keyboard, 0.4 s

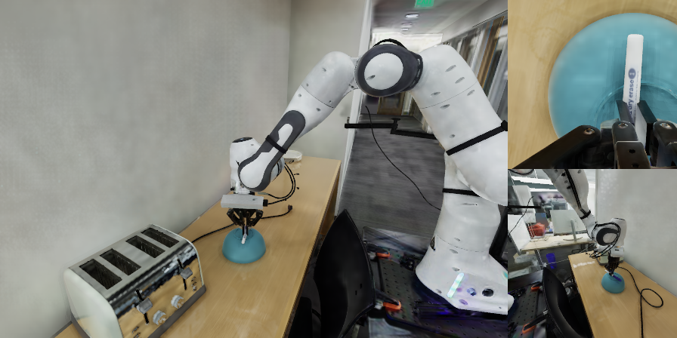R -30 530 779, 2 100 -1, -99 3 15, 10. Camera 621, 0 34 94, 100 0 0

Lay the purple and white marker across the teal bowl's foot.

> r2 z20
